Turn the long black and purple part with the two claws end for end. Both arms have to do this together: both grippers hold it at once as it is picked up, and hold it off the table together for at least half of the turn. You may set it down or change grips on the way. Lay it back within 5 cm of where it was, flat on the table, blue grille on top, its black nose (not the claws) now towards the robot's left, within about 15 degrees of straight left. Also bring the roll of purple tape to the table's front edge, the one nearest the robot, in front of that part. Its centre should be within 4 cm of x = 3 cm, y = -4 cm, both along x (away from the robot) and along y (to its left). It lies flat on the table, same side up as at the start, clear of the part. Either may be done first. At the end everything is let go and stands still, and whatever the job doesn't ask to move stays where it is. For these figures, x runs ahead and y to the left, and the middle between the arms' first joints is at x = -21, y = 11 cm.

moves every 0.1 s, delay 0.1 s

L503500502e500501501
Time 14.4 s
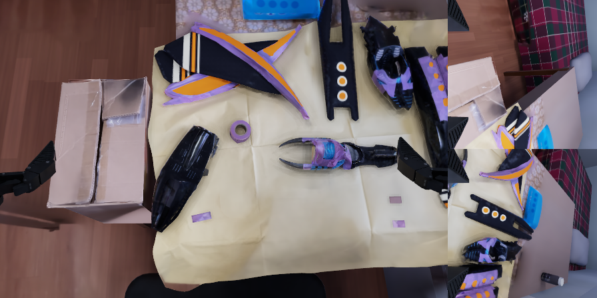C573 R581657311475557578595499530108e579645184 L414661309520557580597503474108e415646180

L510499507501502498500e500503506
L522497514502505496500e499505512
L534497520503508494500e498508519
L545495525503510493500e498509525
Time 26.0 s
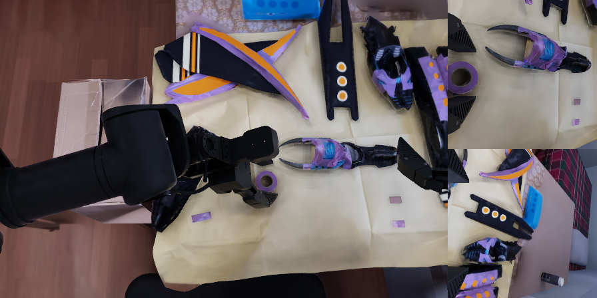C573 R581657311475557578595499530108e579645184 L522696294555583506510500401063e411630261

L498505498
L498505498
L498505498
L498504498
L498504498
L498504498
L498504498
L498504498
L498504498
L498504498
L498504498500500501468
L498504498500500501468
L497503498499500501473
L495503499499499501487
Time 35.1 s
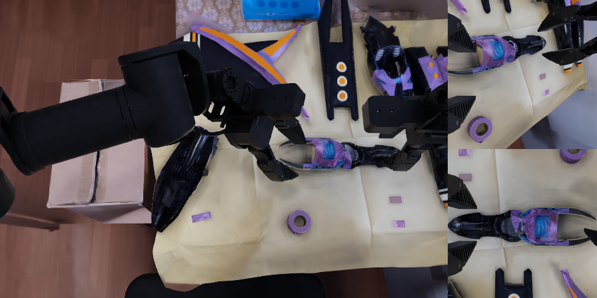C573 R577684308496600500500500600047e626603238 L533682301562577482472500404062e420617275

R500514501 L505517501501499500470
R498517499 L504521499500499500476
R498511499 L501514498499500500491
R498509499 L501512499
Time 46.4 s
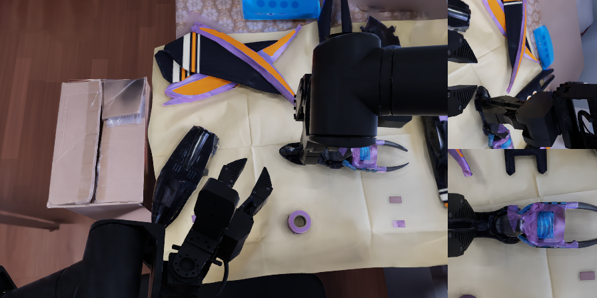C573 R539691308503600500497500400011e588578283 L511668294536558573590500456032e406648222

R500506501500498499490
R500506501
R500504502
R501502503
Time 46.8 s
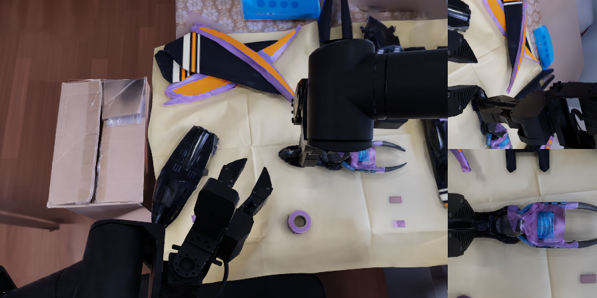C573 R539694307504600499498499400011e587579284 L511668294536558573590500456032e406648222

R500501504
R500500504
R500500504
R500500502
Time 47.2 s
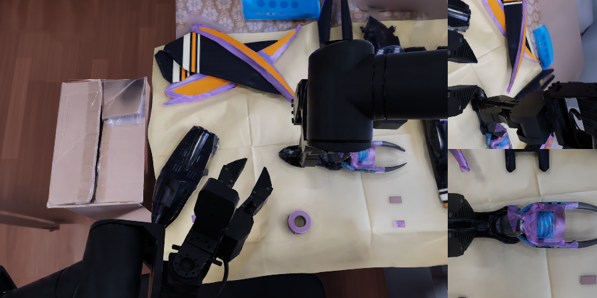C573 R539694308504600499498499400011e587579284 L511668294536558573590500456032e406648222

hold
hold
hold
R500498500500499500535
R500497500500499500535
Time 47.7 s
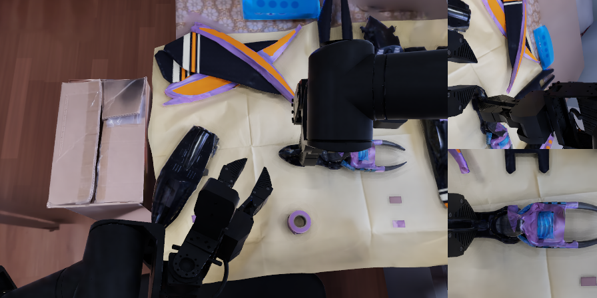C573 R539694308504600500499500400015e587578283 L511668294536558573590500456032e406648222

R501481500500500501531
R502467500500500501514
R506452503501501504505
R510445503501500507500
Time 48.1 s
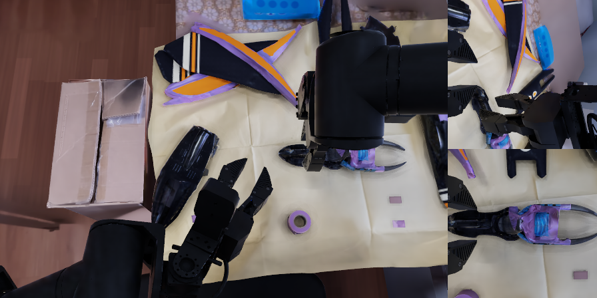C573 R541680307500600499499499400045e592572281 L511668294536558573590500456032e406648222

R508464503501501505500
R503487504
hold
hold
